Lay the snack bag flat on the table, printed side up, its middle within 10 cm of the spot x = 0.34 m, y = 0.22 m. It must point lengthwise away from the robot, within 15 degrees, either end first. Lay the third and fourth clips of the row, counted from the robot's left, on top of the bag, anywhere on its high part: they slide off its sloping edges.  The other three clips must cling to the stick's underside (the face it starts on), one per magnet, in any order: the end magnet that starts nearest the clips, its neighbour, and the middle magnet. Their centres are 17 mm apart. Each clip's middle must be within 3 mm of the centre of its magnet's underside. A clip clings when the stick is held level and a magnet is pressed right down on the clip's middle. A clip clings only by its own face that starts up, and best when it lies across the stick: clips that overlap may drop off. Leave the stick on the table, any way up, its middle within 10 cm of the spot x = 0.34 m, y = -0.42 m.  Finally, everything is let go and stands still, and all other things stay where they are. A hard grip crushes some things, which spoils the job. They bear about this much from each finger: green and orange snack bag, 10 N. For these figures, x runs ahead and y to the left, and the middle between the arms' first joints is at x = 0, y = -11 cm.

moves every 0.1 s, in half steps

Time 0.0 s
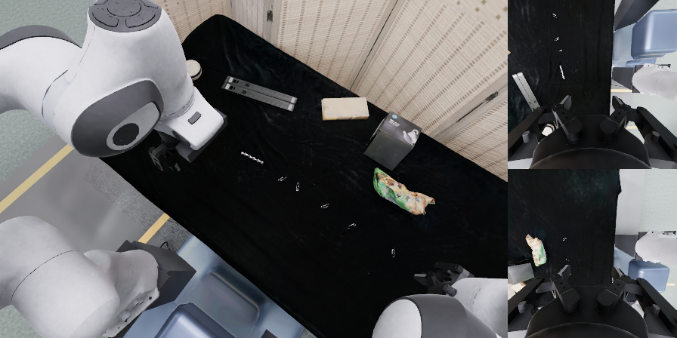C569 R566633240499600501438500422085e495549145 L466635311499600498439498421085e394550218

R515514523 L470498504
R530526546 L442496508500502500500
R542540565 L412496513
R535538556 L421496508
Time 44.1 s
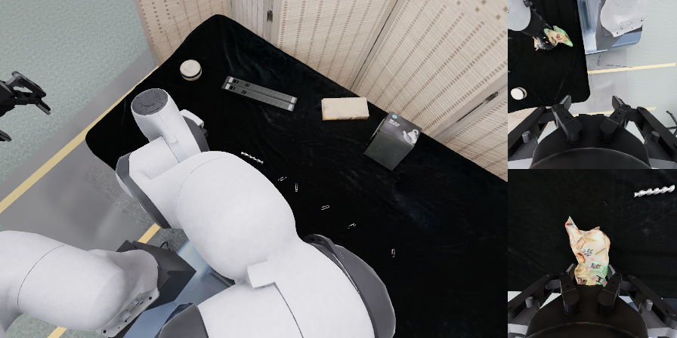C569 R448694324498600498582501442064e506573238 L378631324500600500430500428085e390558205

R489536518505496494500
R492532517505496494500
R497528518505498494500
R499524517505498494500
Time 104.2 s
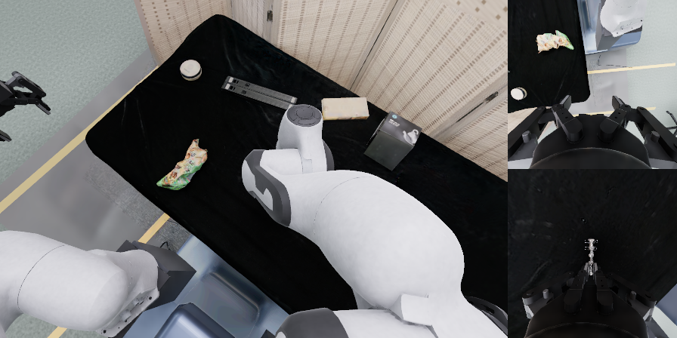C569 R523701314498599488495488401010e530564230 L378631324500600500430500428085e390558205

R506516505
R506514505
R506514505
R504512505
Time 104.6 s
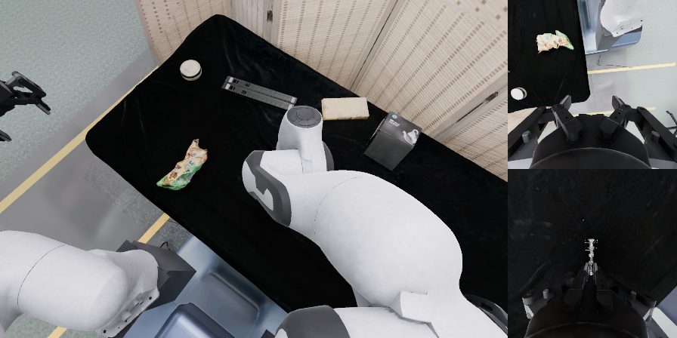C569 R523702314498599488495488401010e530565231 L378631324500600500430500428085e390558205

R504510505
R504510505
R504510505
R504508505
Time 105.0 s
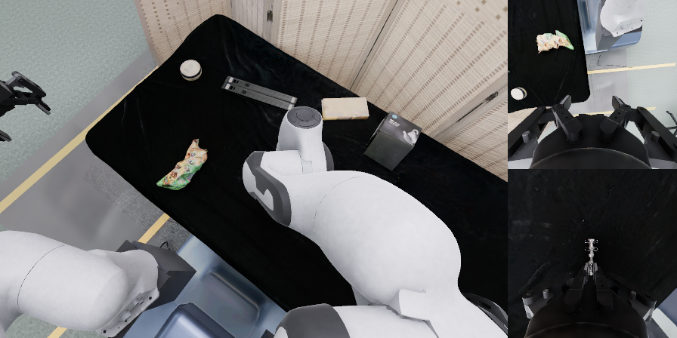C569 R523703314499599488495488401010e530565231 L378631324500600500430500428085e390558205

R502506506
R500502506
R501502504
hold
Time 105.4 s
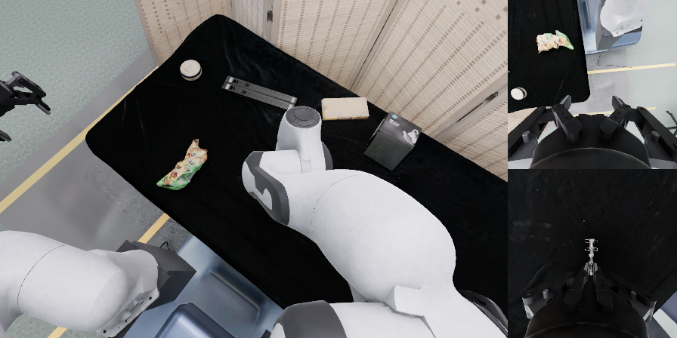C569 R523703315499599488494488401010e529565231 L378631324500600500430500428085e390558205

hold
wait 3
R499476490
R499450482
R525448464500502500490
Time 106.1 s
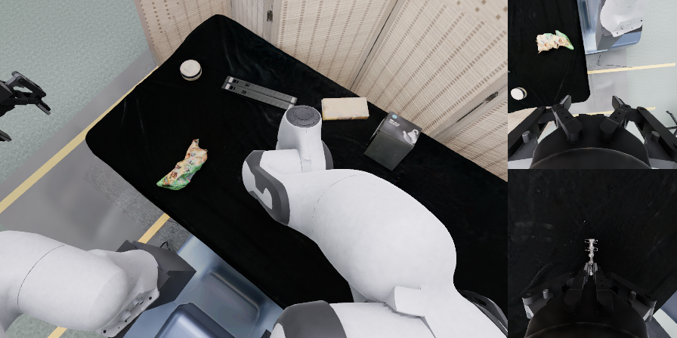C569 R524702315500599488494488401010e530565231 L378631324500600500430500428085e390558205

R550448448
R570454432499504502490
R581462420499504502490
R582468418
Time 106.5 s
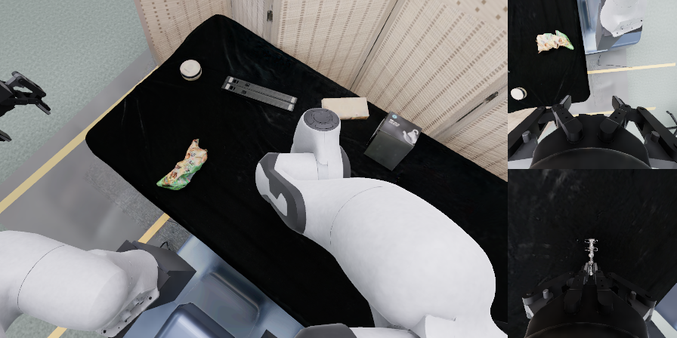C569 R534699309501599488491488401010e532561226 L378631324500600500430500428085e390558205

R577470420501502504490
R571470423
R568470426504502505490
R565470429504502505490
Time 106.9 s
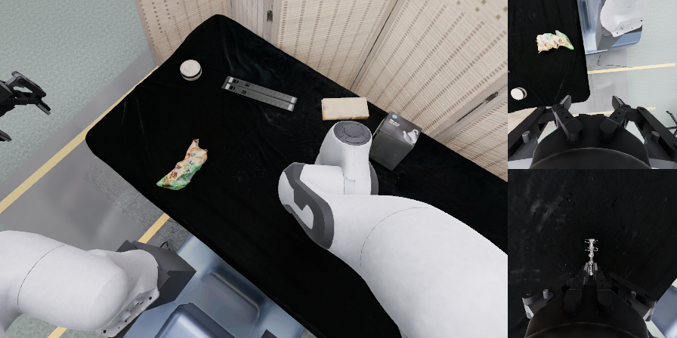C569 R548698300501599487489487402010e535558221 L378631324500600500430500428085e390558205

R565470429504502505490
R565472429504502505490
R563472430504504507490
R564472432504504507490
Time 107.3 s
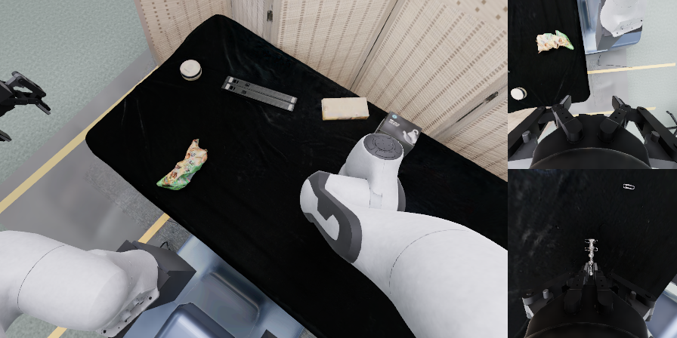C569 R561696292501599486487486402010e537555216 L378631324500600500430500428085e390558205

R564472432506502507490
R564474434506502505490
R562474432506502505490
R562474432506502505490
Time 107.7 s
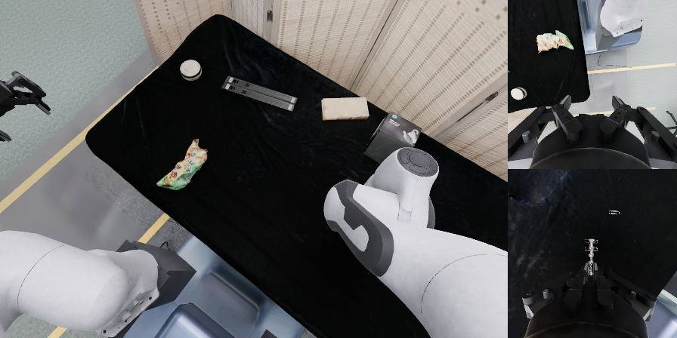C569 R573695284501599486485486402010e540554212 L378631324500600500430500428085e390558205

R560474435506502505490
R560476435506504507490
R559476437506504507490
R552478441506502507490
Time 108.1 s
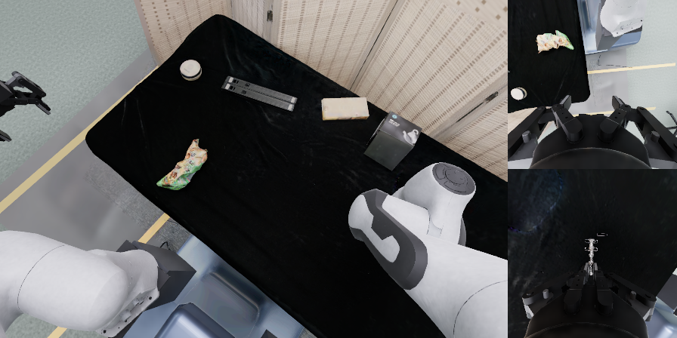C569 R586694276500599486482486403010e542553209 L378631324500600500430500428085e390558205

R534480453506502505490
R522488460506502505490
R510496470506500505490
R505500474506498505490
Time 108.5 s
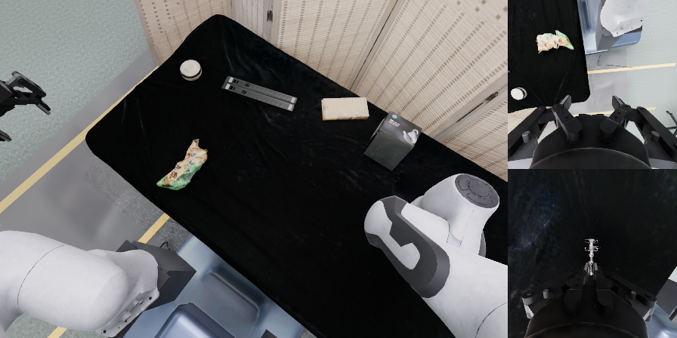C569 R593694271500599485481486403010e544553208 L378631324500600500430500428085e390558205

R504502476507498504490
R504504478506498505490
R503506480506500505490
R503506482506500505490
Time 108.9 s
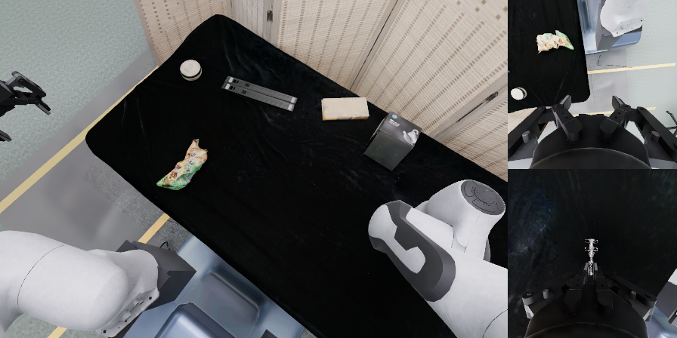C569 R595694269500599486480486403010e545553207 L378631324500600500430500428085e390558205

R504508484506498505490
R504508484506498505490
R501506487506498505490
R497502490506498505490
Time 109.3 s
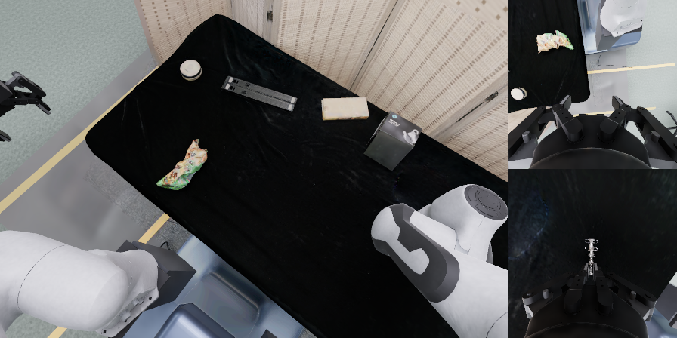C569 R596696268500599486480486403010e546553207 L378631324500600500430500428085e390558205

R494500493506498505490
R492498494506498505490
R491498496506498505490
R491498496506498505490
